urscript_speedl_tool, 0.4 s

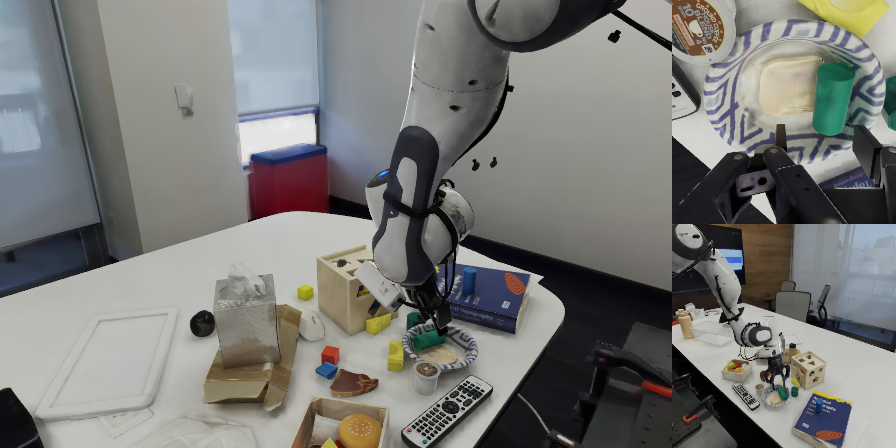R 186 523 779, 31 94 13, -37 -1 93, 52. Camera 599, -1 36 93, 100 2 0

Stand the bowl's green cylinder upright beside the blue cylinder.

speedl(in_tool([0.000, 0.000, 0.000, 0.00, 0.01, -0.01]), a=5)
rq_move(102)
